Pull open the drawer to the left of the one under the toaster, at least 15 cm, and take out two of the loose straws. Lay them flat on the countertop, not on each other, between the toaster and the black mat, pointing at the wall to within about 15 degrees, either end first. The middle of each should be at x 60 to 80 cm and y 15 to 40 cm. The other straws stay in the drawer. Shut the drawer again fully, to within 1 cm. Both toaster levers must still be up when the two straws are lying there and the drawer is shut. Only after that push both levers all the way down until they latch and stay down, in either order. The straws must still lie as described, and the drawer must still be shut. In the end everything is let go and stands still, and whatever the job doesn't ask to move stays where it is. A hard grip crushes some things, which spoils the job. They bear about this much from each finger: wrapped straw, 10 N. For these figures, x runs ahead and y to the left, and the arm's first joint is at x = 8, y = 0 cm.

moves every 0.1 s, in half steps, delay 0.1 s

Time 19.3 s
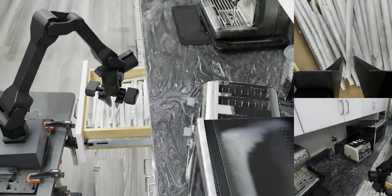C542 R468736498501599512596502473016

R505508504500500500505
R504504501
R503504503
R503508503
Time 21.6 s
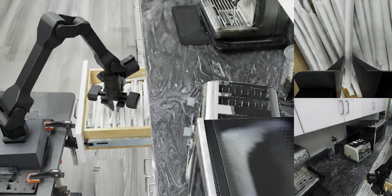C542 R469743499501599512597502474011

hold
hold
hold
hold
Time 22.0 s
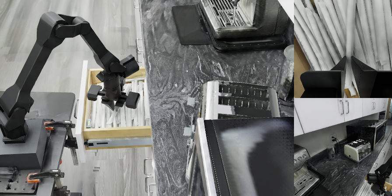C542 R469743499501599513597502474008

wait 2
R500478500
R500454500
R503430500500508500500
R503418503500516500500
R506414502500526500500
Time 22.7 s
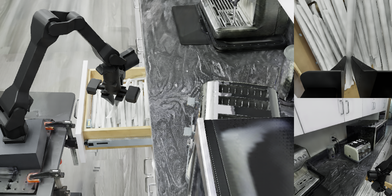C542 R470731499502599512595502469008

R507416501500532500500
R507418501500534500500
R507418501500534500500
R507418501500534500500
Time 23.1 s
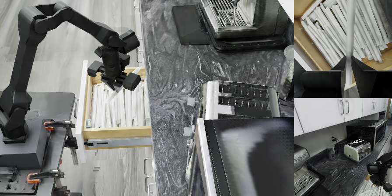C542 R471714499505599511585501448008

R506416502500534500500
R504450501500522500500
R500482500500506500500
hold
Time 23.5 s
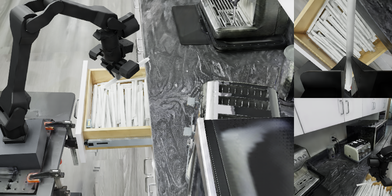C542 R472704499507599509576501435008

hold
hold
R505500504500502500500
R522498508501510498500
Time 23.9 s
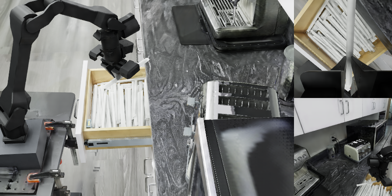C542 R473704499507599509576501435008

R545496515501518496500
R567494521501526493500
R584494526501532490500
R595496525504538490500
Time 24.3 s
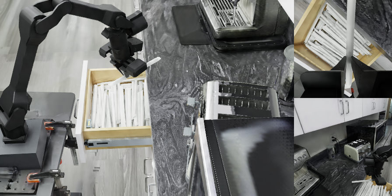C542 R485703503513599508565498424008

R603500521505542488500
R605502517506546487500
R603504513508546485500
R596506509508544485500
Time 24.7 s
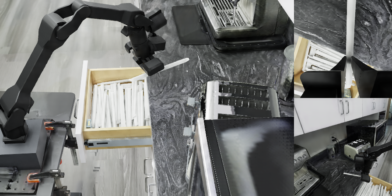C542 R503704507522597506542496409008

R588508505506540487500
R577510501506536490500
R561508497506530490500
R544506496507522492500
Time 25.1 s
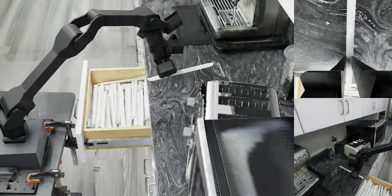C542 R520707507532595503513498401008

R527506497504514495500
R510502501501506498500
hold
hold
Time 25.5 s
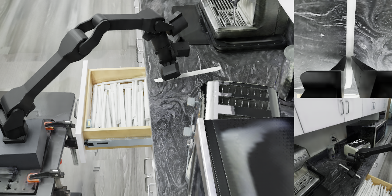C542 R524708507535594502507499400008

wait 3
R501504498
R503508500
R502508501
R502508501
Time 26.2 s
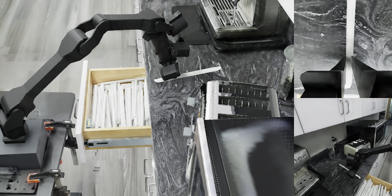C542 R524709507535594502507499400008

R502508501
R501510498
R503508500
R502510501
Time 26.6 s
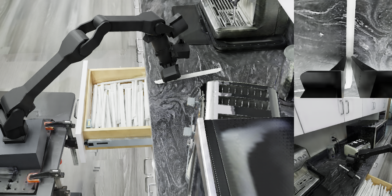C542 R524711507535594502507499400008

R502508501
R501510498
R501510498
R500510500
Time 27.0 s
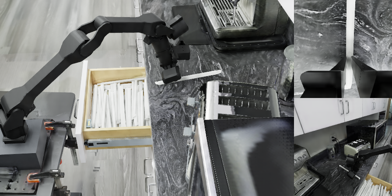C542 R525712507535594502507499400008

R500506500
hold
hold
hold
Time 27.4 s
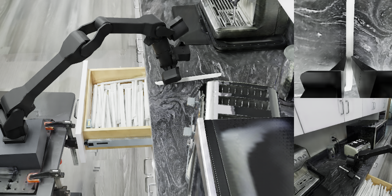C542 R525713507535594502507499400008

hold
R500502500500500500516
R500502500500500500516
R500500500500500500509
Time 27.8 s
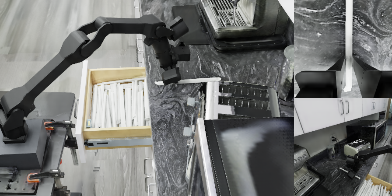C542 R525713507535594502507499400027

hold
hold
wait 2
R492476501
R484450500
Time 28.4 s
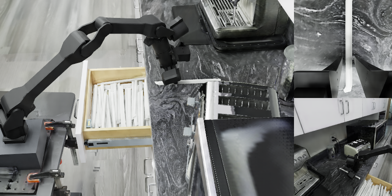C542 R524712507534594502507499400025

R464440498499484504500
R450446499498470511500
R440454498497462513500
R438456499497464513500
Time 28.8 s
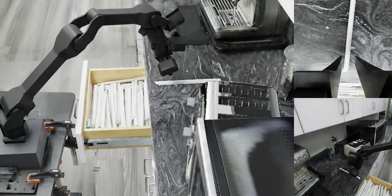C542 R517702506530595505520499402025

R437456496495464512500
R436454497497464513500
R462472498499478507500
R487490499500492503500
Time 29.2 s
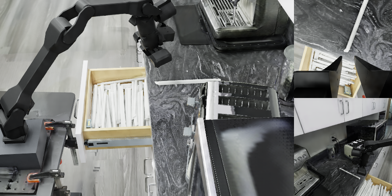C542 R505692506519598510544501410025

hold
hold
hold
hold
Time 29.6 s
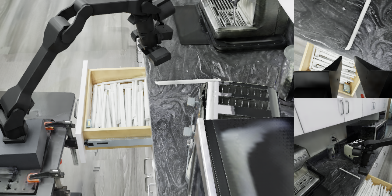C542 R505692506519598510544501410025

R497502500500498500500
R492508501497492500500
R482518500496482502500
R469526499496470502500
R460534497495462503500
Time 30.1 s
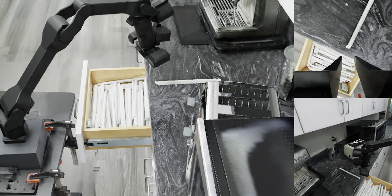C542 R503695506517598509551499414025

R450542493495458503500
R441546488495452503500
R432550486495448503500
R426552481493446505500
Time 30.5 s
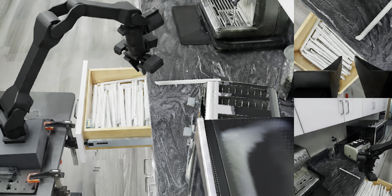C542 R491704504511599511578498437025

R420552476495444503500
R417550473497444503500
R417550470497446503500
R420546467497450503500
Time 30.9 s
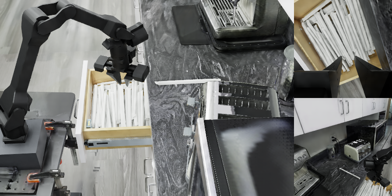C542 R474714499504599512596500471025

R423542467499454502500
R430534471500460503500
R443528474500468503500
R457520479502476501500
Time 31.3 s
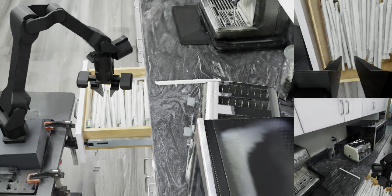C542 R460721493498599512600502499025

R475512486500486500500
R490504494500494500500
hold
hold
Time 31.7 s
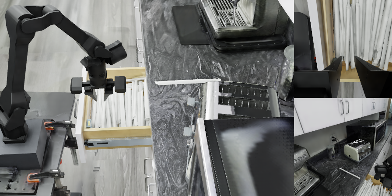C542 R457722491497599512600502505025

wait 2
R505530488500500503500
R512586465500502506500
R510602455499504507500
R501558472
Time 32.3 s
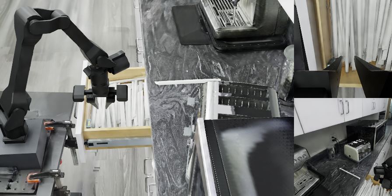C542 R459732487496599513600504504025

R500514494
hold
hold
hold
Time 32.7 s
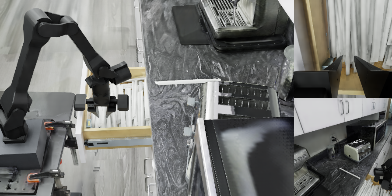C542 R459736485494599512600506503025

R499504502500500500492
R500508500500500500492
R500510500
R500510503
R499506502
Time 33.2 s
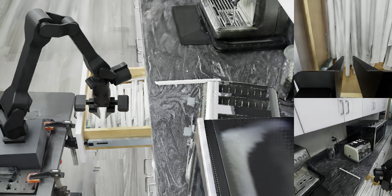C542 R459738485494599512600505504017

R500506500
R502508501
R500510500
R502508501
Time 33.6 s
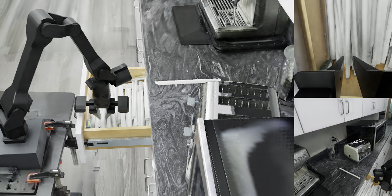C542 R459739485494599512600505504017

R502506501
R499506502
R500508503
R500508503
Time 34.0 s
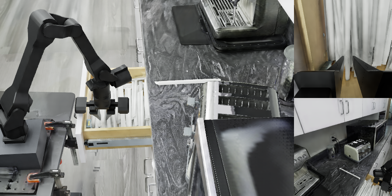C542 R459740485494599512600505504017

R500506500
R500506500
R500506500
R499508502
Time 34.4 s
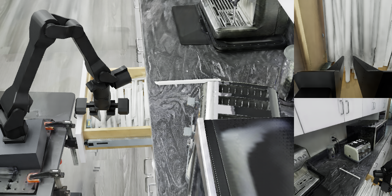C542 R459742486494599512600505504017

R499508502
R500508500
R500506500
R500506500
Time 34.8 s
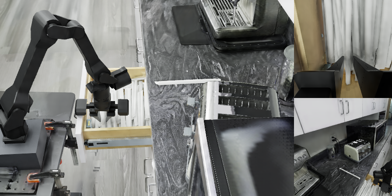C542 R459743486494599512600505504017

R502506501
R500508503
R500508503
R500508500
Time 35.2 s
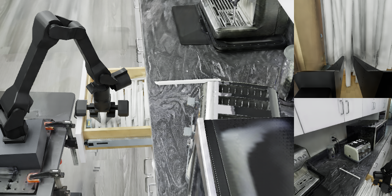C542 R459744486494599512600505504017

R500500500
R500500500
R500500500
R498498499
R498496499
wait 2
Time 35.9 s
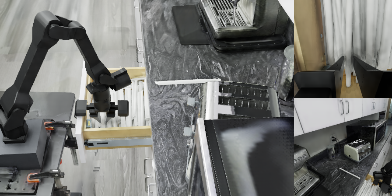C542 R458744486494599512600505503017

hold
R500500500500500500491
R500500500500500500491
hold
hold
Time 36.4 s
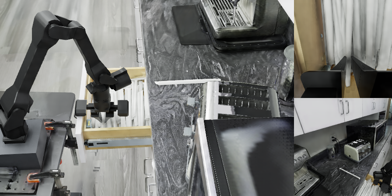C542 R458744486494599512600505503008

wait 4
R500476500
R500454500
R504428501501508498500
R504416501500516497500
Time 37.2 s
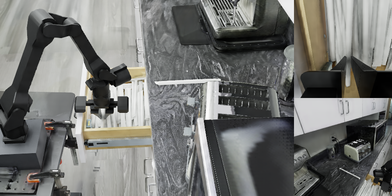C542 R458736486494599512600505502008

R509410502500526497500
R507414498498532499500
R507414501500536497500
R507414501500536497500
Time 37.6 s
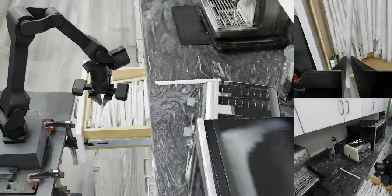C542 R460720486498599513599504485008

R507414501500534497500
R508412499500534497500
R507448501500520497500
R503484500500508500500
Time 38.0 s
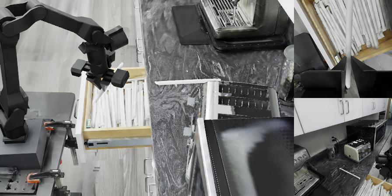C542 R462703486504599512592501460008

hold
hold
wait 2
R506500502
R519496506500508500500
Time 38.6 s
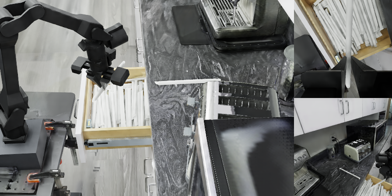C542 R462703486504599512592501461008

R539494513500518497500
R559492520500528494500
R574490525500534494500
R588492527502540494500
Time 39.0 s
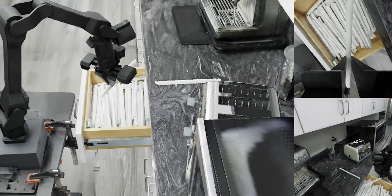C542 R471702489507599511586499449008

R598494527504544493500
R605498526502548491500
R608500523502552491500
R609506518505552491500
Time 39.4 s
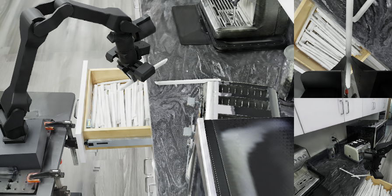C542 R490702494515598509566496425008

R604510514508552491500
R597512511506550490500
R588514508506546490500
R580516503508542491500
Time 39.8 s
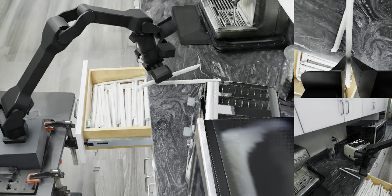C542 R512705497526597505531496405008

R567518503507538492500
R552516498505532494500
R538510499505522494500
R521508500503512497500
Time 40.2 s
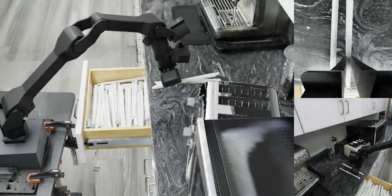C542 R522708497530595502511499401008

R508502499
hold
hold
hold
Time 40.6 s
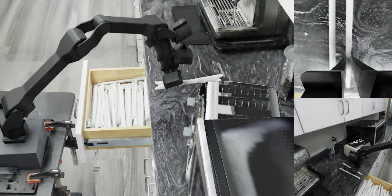C542 R524709497531595501507499400008

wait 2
R503504500
R503506500
R502508501
R502508501
R503506500
R503508500
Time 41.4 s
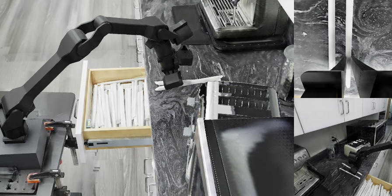C542 R525710497531595501507499400008

R503508500
R502508501
R502508501
R503508500
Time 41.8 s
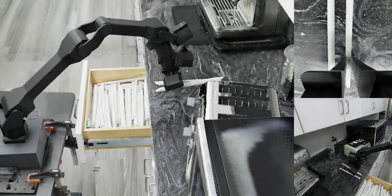C542 R525712497531595501507499400008

R503508500
R502506501
R500506500
hold
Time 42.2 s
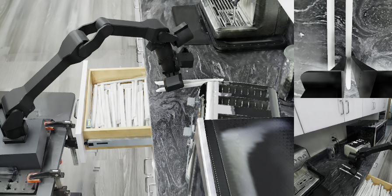C542 R525712497531595502507499400008

hold
hold
hold
R500502500500500500517
R500500500500500500517
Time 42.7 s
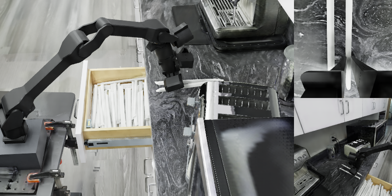C542 R525713497531595501507499400012

R500500500500500500509
hold
hold
hold
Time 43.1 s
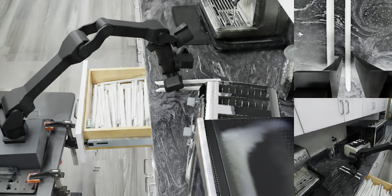C542 R525713497531595501507499400024

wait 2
R492474501
R483448498
R453432499501494498500
R426430496501490496500
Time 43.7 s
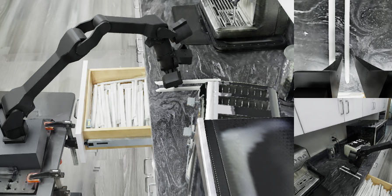C542 R521705496531595502508499400024

R412432497502488494500
R410430496501488493500
R447458496500492497500
R482486500
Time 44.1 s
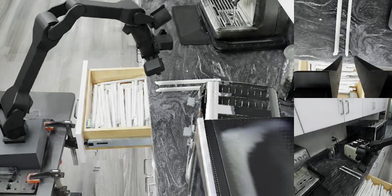C542 R506691496535594506516500401024

hold
hold
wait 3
R497502503
R488506511
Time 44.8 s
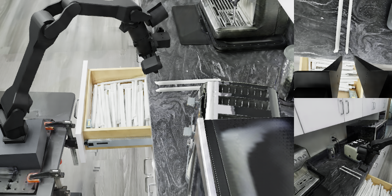C542 R506692496534594505516500401024

R473514522503500500500
R457520531506502500500
R441526537506500500500
R428532540506500500500
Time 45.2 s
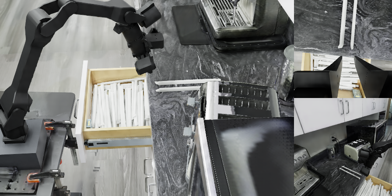C542 R500695500534594507516502401024

R418538540507500501500
R406542537510500501500
R399544531510500501500
R391548521510500501500
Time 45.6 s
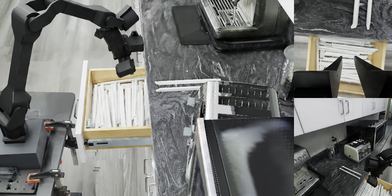C542 R480704509534593512516507402024

R387548513509500502500
R387546502509500502500
R389546490509502502500
R394544482509502502500
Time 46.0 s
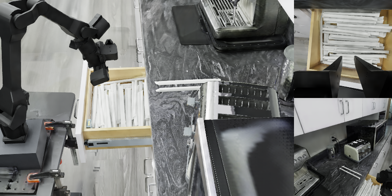C542 R457713509533593518516513402024

R402540475509500502500
R412536470509500502500
R425532467509500502500
R437528466506500502500
